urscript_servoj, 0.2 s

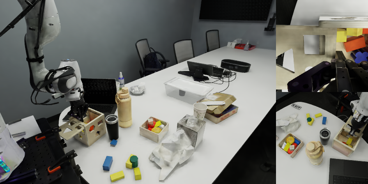R joints 20 23 -1 -156 -17 179 109, 345 146 133, 1 1 -100, 96 27 1, 0. Camera 116 -632 675, 57 69 -45, 76 -65 -2
servoj([0.3434, 0.4078, -0.0237, -2.7216, -0.3029, 3.1291, 1.8992])
rq_move(255)

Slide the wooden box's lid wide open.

servoj([0.3313, 0.3998, -0.0127, -2.7254, -0.2990, 3.1117, 1.8933])
